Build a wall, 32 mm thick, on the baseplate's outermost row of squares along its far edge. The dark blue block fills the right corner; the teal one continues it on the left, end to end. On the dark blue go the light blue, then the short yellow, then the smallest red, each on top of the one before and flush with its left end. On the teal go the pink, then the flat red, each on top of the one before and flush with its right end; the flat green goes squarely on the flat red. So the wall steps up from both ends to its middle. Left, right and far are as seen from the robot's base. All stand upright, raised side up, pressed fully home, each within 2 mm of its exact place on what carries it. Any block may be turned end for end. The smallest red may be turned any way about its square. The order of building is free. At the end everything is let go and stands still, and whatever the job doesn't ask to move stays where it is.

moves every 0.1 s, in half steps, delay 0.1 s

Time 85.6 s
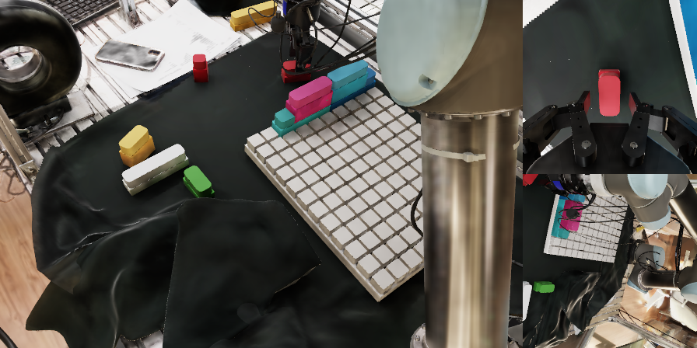C553 R521669455500600500482500598056

R501524502
R500522500
R500520500
R500520500
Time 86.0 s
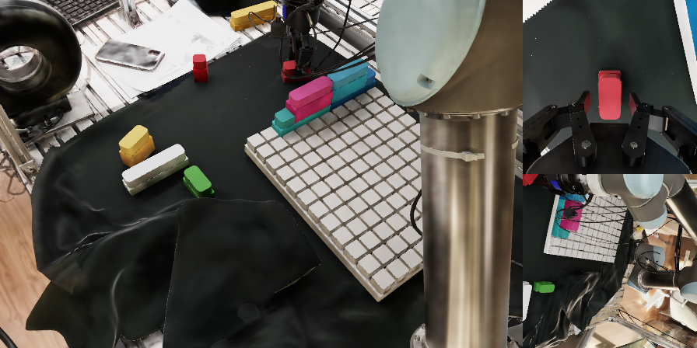C553 R521672455500600500482500598056

R500518500
R501516502
R501516502
R501514502
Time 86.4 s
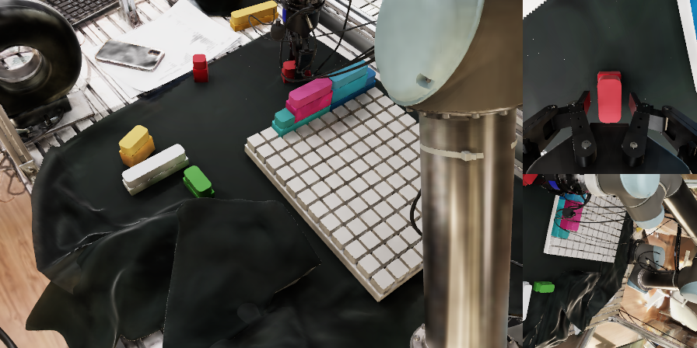C553 R521673455500600500482500598056

R501514502
R500512500
R500512500
R500512500
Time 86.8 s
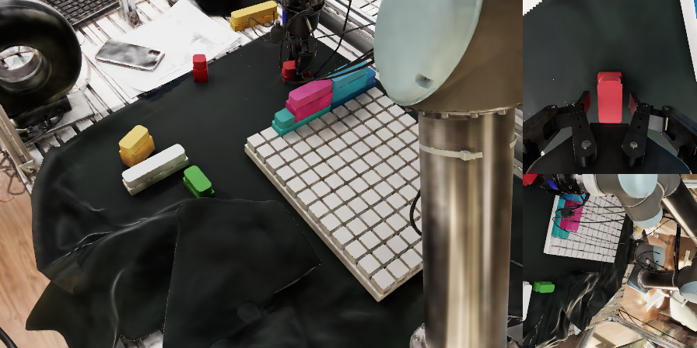C553 R521675455500600500482500598056

R500512500
R500512500
R501512502
R501512502
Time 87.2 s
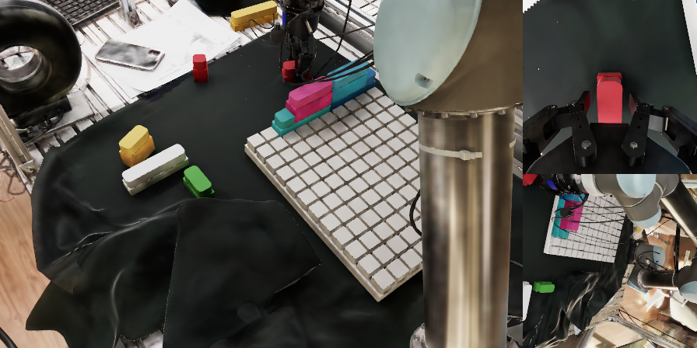C553 R521676455500600500482500598056

R501512502
R500510500
R500508500
R500506500
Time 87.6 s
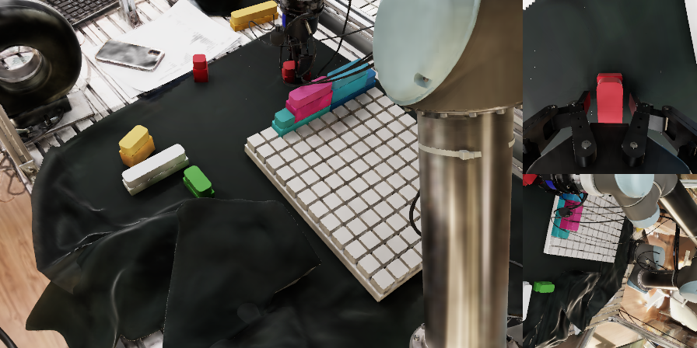C553 R521676455500600500482500598056

R500506500
R500504500
R500504500
hold
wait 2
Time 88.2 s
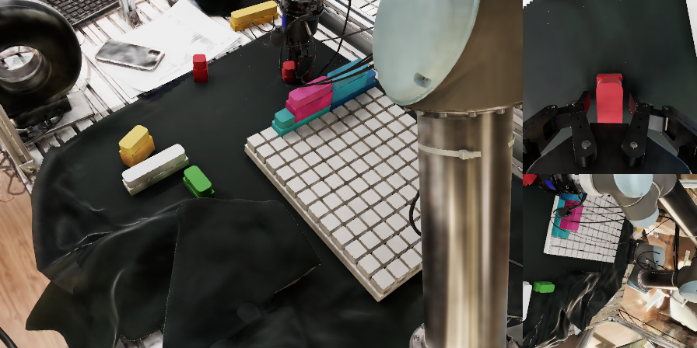C553 R521677455500600500482500598056

R501500502500500500460
R501500502500500500460
R501500502500500500460
hold
